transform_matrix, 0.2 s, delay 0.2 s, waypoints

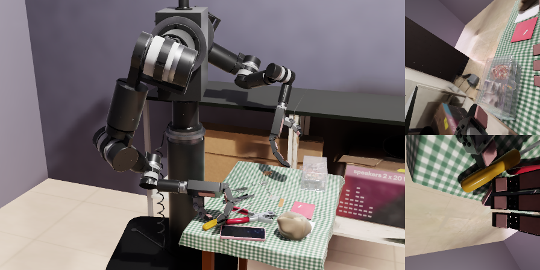R 208 -301 27, 51 34 -79, 70 -70 15, 41, tips -26 92 160, -32 132 160, -37 153 136, -35 173 111. L 569 200 193, 37 42 -83, -8 90 42, 117, tips -34 -91 164, 54 -218 212, 50 -245 187, 46 -261 153. Base. Camera 311 -1829 945, -10 93 -34, 99 10 0
right matrix: 0.503 0.698 0.510 0.208 0.626 -0.701 0.342 -0.301 0.596 0.148 -0.790 0.027; gripper: 0.041; thumb: -0.026 0.092 0.160; index: -0.032 0.132 0.160; middle: -0.037 0.153 0.136; ring: -0.035 0.173 0.111
left matrix: -0.928 -0.077 0.365 0.569 0.089 0.905 0.417 0.200 -0.363 0.419 -0.832 0.193; gripper: 0.117; thumb: -0.034 -0.091 0.164; index: 0.054 -0.218 0.212; middle: 0.050 -0.245 0.187; ring: 0.046 -0.261 0.153
base: 0.000 0.000 0.000

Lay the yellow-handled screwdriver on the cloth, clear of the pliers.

right matrix: 0.491 0.702 0.516 0.209 0.635 -0.694 0.340 -0.303 0.596 0.161 -0.786 0.025; gripper: 0.020; thumb: -0.022 0.092 0.160; index: -0.031 0.126 0.154; middle: -0.040 0.131 0.117; ring: -0.038 0.150 0.092
left matrix: -0.929 -0.087 0.360 0.569 0.074 0.908 0.412 0.200 -0.363 0.410 -0.837 0.193; middle: 0.051 -0.245 0.187; ring: 0.047 -0.262 0.153
base: -0.001 -0.001 0.000
